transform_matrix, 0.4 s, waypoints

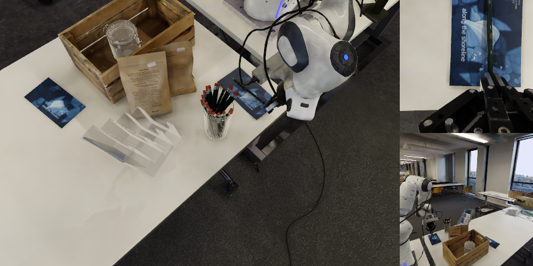R 292 295 28, -1 -35 -94, -100 0 0, 5. Camera 789 527 827, -31 -34 -89, -74 67 1
matrix: -0.002 -1.000 -0.006 0.292 -0.938 0.004 -0.346 0.295 0.346 0.004 -0.938 0.028; gripper: 0.005

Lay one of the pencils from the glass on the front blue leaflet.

matrix: -0.007 -1.000 -0.005 0.293 -0.940 0.008 -0.342 0.302 0.342 0.002 -0.940 0.022; gripper: 0.000
